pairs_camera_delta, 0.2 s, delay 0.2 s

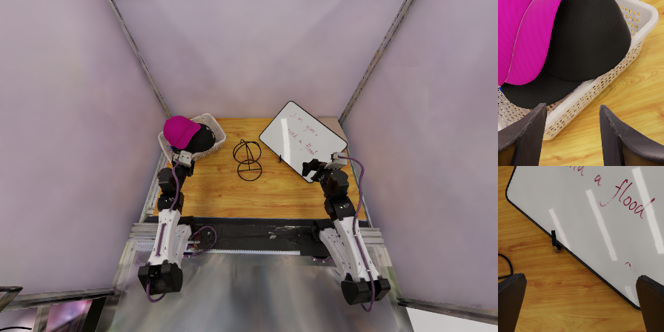R 296 -1 840, -5 -72 69, 96 15 23, 85. L -287 -34 867, 14 -80 58, 94 29 17, 38. Camera 953, -2 -51 -86

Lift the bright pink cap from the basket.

R: position x=+0 y=+0 z=+0 | L: position x=-13 y=-32 z=+10 rotation rx=+16.2 ry=-13.3 rz=+16.0 grip=-1
